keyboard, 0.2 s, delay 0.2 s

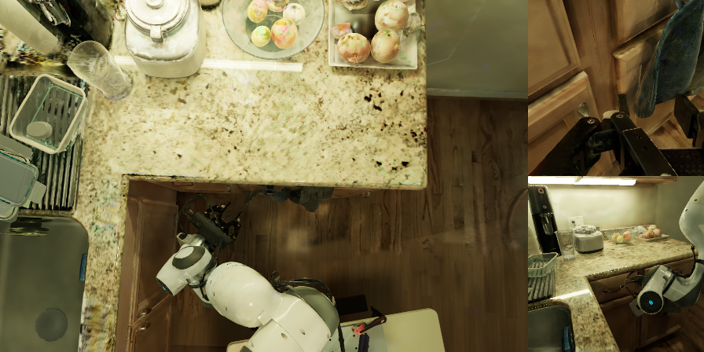R -91 1214 26, 51 58 64, 76 5 -65, 45. Camera 1044, 1 99 12, 100 -1 0

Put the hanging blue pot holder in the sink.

> d4 f4 s1 e1 l1
